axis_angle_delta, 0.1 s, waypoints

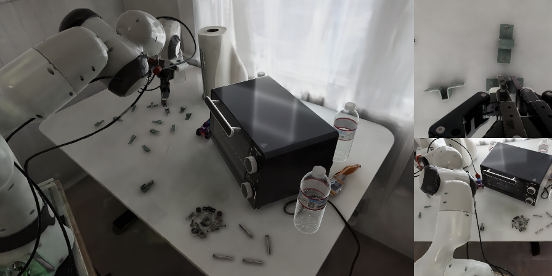R 529 505 17, -24 8 -97, 31 95 0, 11. Camera 190 -541 647, 35 70 -62, 86 -51 -9

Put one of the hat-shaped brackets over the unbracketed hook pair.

position: 0.1 0.0 0.4; rotation: -0.62 0.51 0.60 0.1; gripper: 0.0
